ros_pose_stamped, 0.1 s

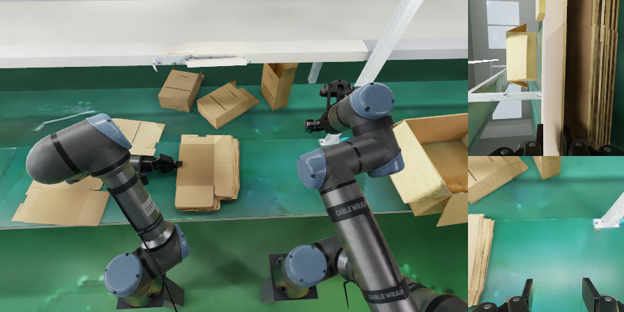R 369 -345 426, 46 1 -89, -1 -100 -1, 52. L 472 165 71, 0 -99 -13, 0 13 -99, 21. Camera -143 -39 1076, 54 -4 -84, -5 -100 1
right_pose: {position: {x: 0.3690, y: -0.3447, z: 0.4260}, orientation: {x: -0.971, y: 0.005, z: -0.239, w: 0.004}}
right_gripper: {position: 0.0524}
left_pose: {position: {x: 0.4718, y: 0.1653, z: 0.0709}, orientation: {x: 0.000, y: -0.751, z: 0.660, w: 0.003}}
left_gripper: {position: 0.0206}

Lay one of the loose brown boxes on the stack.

right_pose: {position: {x: 0.3691, y: -0.3447, z: 0.4261}, orientation: {x: -0.971, y: 0.005, z: -0.239, w: 0.004}}
right_gripper: {position: 0.0527}
left_pose: {position: {x: 0.4719, y: 0.1666, z: 0.0720}, orientation: {x: -0.001, y: -0.808, z: 0.589, w: 0.001}}
left_gripper: {position: 0.0259}
